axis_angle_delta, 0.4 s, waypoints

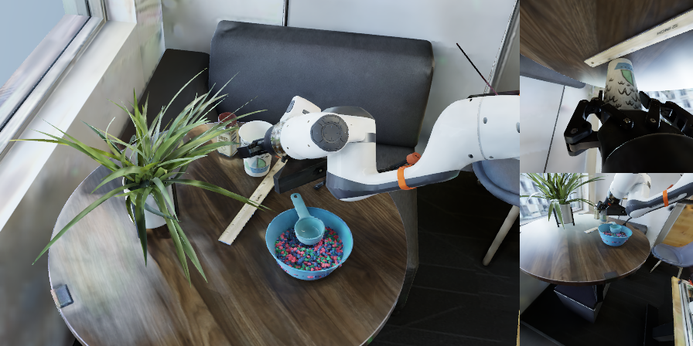R 817 -163 79, 60 -48 -64, 62 78 0, 83. Camera 419 827 954, 28 -69 -67, -93 -38 1

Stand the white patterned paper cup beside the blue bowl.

position: 0.0 0.1 3.5; rotation: 0.71 0.63 -0.32 0.5; gripper: 8.3
